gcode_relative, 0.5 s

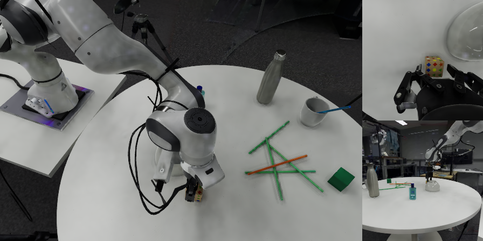R 668 -197 46, -2 0 -100, -12 99 1, 80. Camera 753 -544 800, -22 61 -76, 94 34 0

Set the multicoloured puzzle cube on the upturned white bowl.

G91 G1 X0.5 Y0.0 Z-0.2 A0.1 B0.3 C-0.2 S27.0
